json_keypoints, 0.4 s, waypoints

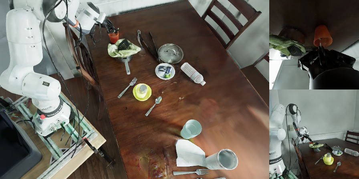R 650 211 103, 52 -37 -77, 57 82 -1, 9. Camera 47 -571 1066, 33 32 -89, 71 -70 2
{"arm": {"points": [586.6, 255.2, 195.3, 641.1, 198.9, 103.3, 657.9, 223.1, 103.1]}}

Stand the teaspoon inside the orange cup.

{"arm": {"points": [593.8, 257.8, 187.7, 651.6, 204.9, 96.3, 663.3, 221.7, 96.2]}}
